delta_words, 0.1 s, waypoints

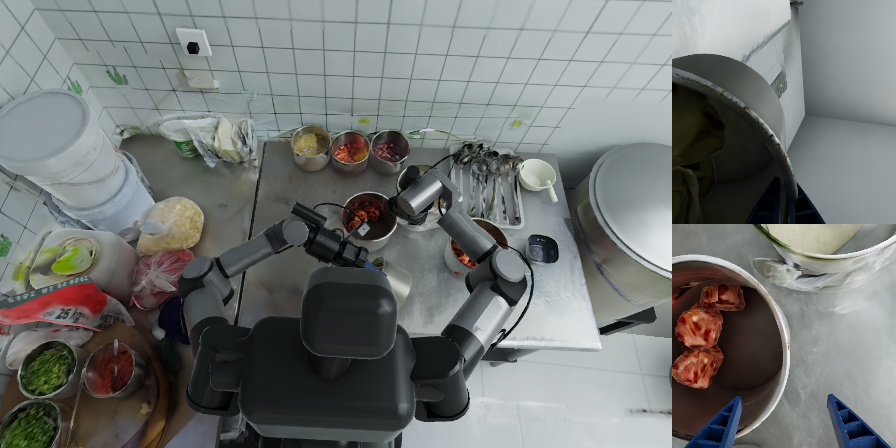R 207 1103 589, -5 97 25, 92 15 -37, 55. L 129 1042 378, 87 39 -30, 36 -92 -13, 5. Camera 1311, 0 89 46, 100 0 0

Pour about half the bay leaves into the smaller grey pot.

R down 1 tipaway 0 open 1 L right 19 down 6 near 11 tipaway 5 cw 1 tipleft 12 close 5
